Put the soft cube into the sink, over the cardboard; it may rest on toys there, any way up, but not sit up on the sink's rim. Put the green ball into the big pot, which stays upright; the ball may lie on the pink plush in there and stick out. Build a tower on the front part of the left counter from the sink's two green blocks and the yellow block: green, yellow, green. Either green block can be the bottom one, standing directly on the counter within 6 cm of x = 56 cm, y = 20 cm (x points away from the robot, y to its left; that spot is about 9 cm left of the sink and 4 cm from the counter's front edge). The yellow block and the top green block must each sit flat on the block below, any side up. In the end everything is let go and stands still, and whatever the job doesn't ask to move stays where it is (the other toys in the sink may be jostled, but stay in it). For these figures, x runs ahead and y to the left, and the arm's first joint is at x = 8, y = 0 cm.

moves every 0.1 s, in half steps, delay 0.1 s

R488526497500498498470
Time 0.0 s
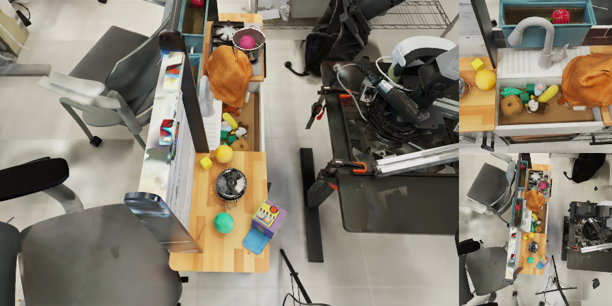C563 R564634395427568505507500600073

R474550494498498498470
R452598495498496494482
R440650495499496486500
R432684492497494480500
R428684490497494484500
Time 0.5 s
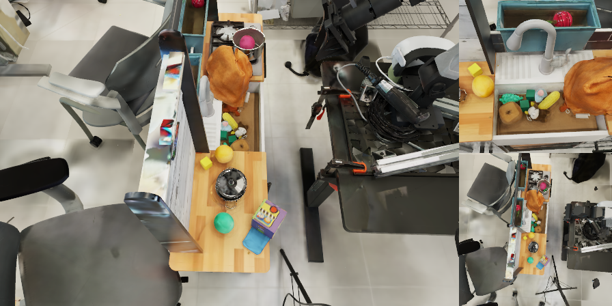C563 R555649396429570505507500600043

R424662490496492492500
R425646488498492496500
R429638486498490498500
R437636484498490496500
R445634485496490496500
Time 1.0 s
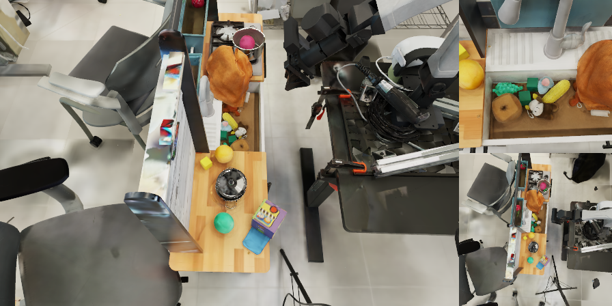C563 R541677396433575504506500600043

R447632485496490494500
R443622485498490496500
R437612484498490498500
R435606484498490500500
R439608484498490498500
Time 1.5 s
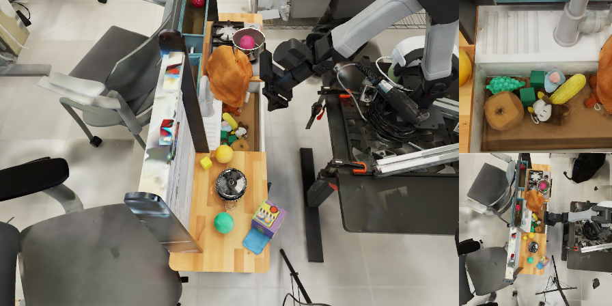C563 R531701395437578502505502600043

R445616485498490496500
R451622485498490494500
R457622483498488492500
R461620484498488492500
R475598483498490492500
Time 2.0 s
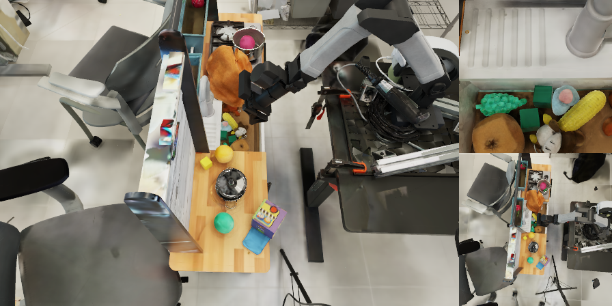C563 R519721395438579500503502600043

R485582483498490492500
R501556484498492492500
R509542484498492492500
R521536485498492492500
R523538485499492490500
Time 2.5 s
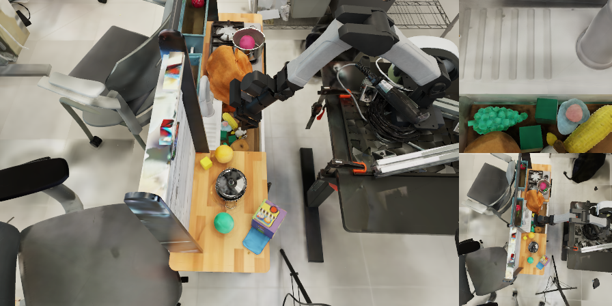C563 R514726395438578499502503600043

R525538485499492490500
R523538485499492490500
R523536487498494492500
R519526491498496494500
R510512495
